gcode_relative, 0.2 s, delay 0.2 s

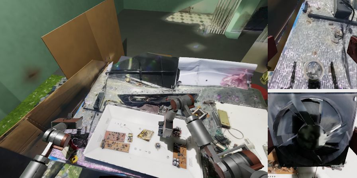R 470 -223 87, 0 1 -100, 97 -24 0, 81. L 557 412 114, 74 0 -68, -1 -100 -1, 84. Base. Camera 62 -2 922, 70 -1 -72, -1 -100 0

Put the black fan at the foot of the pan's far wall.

T1 G91 G1 X0.0 Y0.0 Z0.0 A0.0 B0.0 C0.0 S40.2
